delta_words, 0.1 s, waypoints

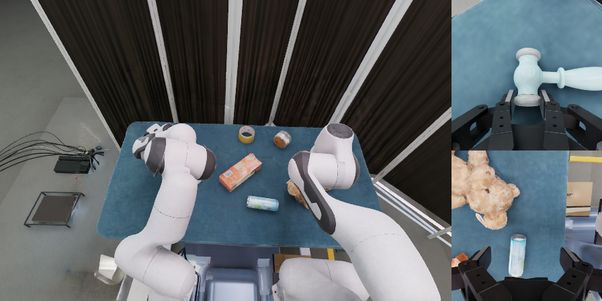R 331 837 429, 2 100 0, -7 0 -100, 85. L -361 1118 789, -42 85 31, 64 3 77, 31. Camera 1141, 2 82 57, 100 -2 0

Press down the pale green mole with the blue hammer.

L up 2 near 2 tipaway 0 close 31
